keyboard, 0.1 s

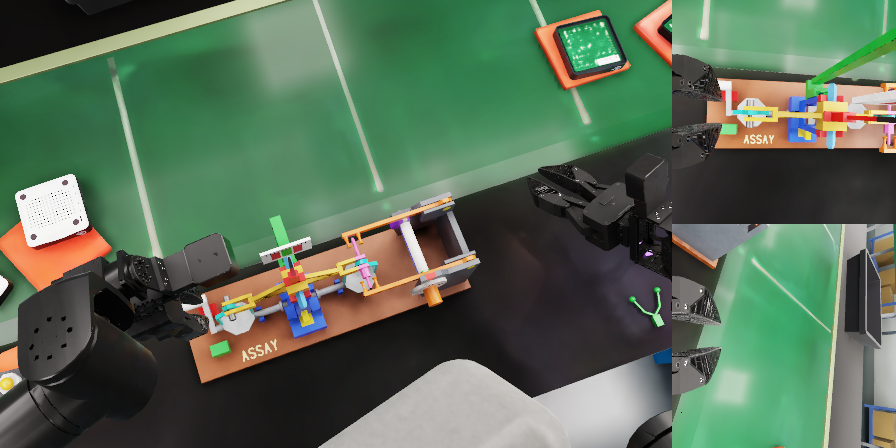R 314 1030 388, -56 54 63, 78 7 63, 21. L -186 959 168, 24 97 8, 34 0 -94, 21. Camera 1142, 0 96 29, 100 0 0

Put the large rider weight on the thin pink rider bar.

R> d50 f20 s29 k2 e6 l2
